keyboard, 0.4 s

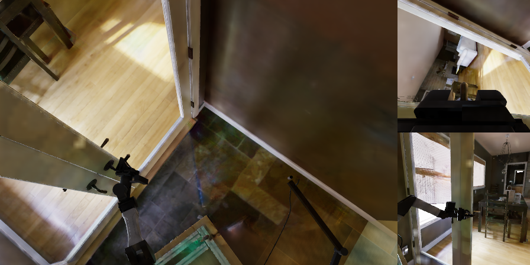R -383 1470 255, 5 12 99, 34 93 -13, 13. Camera 1663, 1 96 26, 100 -1 0

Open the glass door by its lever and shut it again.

> a6 w5 e1 x13
